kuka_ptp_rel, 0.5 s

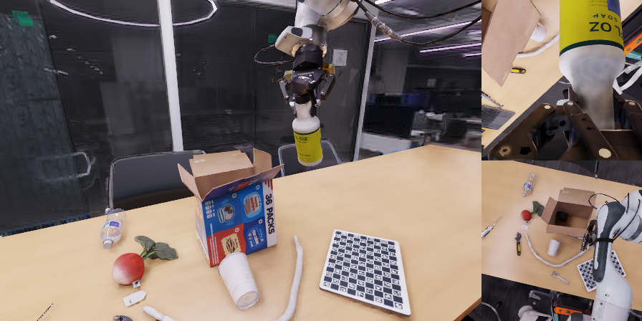R joints -9 21 7 -70 19 66 -128, 547 62 451, -39 33 -86, -76 -64 10, 38. Camera 70 440 512, 88 -38 -30, -40 -92 -2

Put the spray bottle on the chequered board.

PTP_REL {A1 -2.57, A2 0.33, A3 -0.44, A4 -9.80, A5 -0.14, A6 1.01, A7 -8.89}
GRIP(0.1)
